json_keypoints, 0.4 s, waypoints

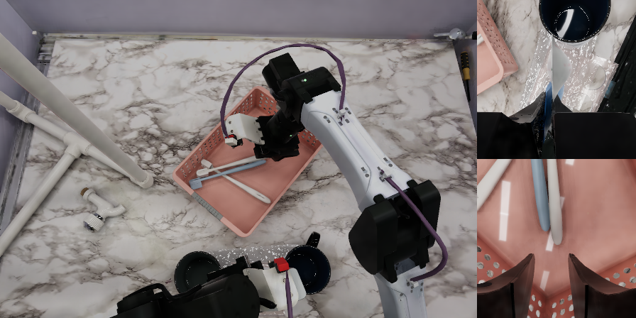R 426 -70 53, -12 39 -91, 97 25 -2, 37. L 150 -19 140, 33 -62 -71, -92 -39 -9, 7. Camera 148 0 756, 34 1 -94, 2 -100 0
{"right": {"points": [440.9, -116.3, 162.4, 398.5, -76.9, 53.4, 454.0, -62.2, 52.2]}, "left": {"points": [109.8, 55.2, 225.0, 137.6, -24.3, 138.5, 161.9, -13.9, 140.8]}}

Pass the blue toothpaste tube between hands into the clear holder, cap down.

{"right": {"points": [440.4, -115.0, 165.3, 405.3, -72.1, 56.1, 453.7, -61.2, 56.0]}, "left": {"points": [107.8, 60.2, 223.2, 126.8, -20.6, 133.7, 167.2, -3.3, 137.6]}}
